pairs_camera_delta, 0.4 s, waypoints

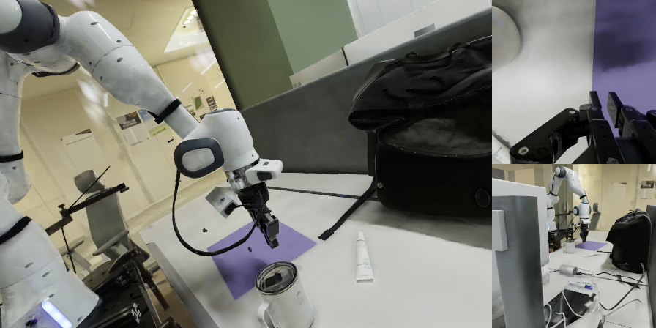R 65 195 630, 35 91 23, -36 -10 93, 16. Camera 415, -38 -90 -21

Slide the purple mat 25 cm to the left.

position x=+31 y=+46 z=+12 rotation rx=+0.7 ry=-0.4 rz=-0.5 grip=+1
